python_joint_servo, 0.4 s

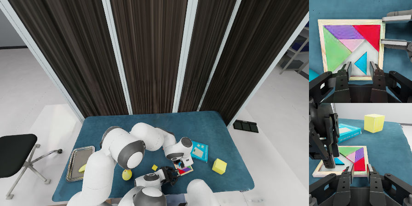R joints -67 -44 137 -154 -18 131 108, 241 -182 25, 30 -88 -37, -95 -32 0, 26. L joints -23 35 -30 -122 34 148 38, 323 -209 24, 0 0 -100, -34 94 0, 36. Camera -47 -15 1090, 69 -1 -72, -2 -100 -1
right.servo_j([-1.167, -0.765, 2.383, -2.680, -0.312, 2.292, 1.889])
right.gripper.move(0.026)
left.servo_j([-0.396, 0.609, -0.527, -2.126, 0.586, 2.586, 0.657])
left.gripper.move(0.036)

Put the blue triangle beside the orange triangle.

right.servo_j([-1.205, -0.805, 2.437, -2.642, -0.285, 2.350, 1.896])
left.servo_j([-0.368, 0.564, -0.563, -2.143, 0.551, 2.559, 0.679])
left.gripper.move(0.007)
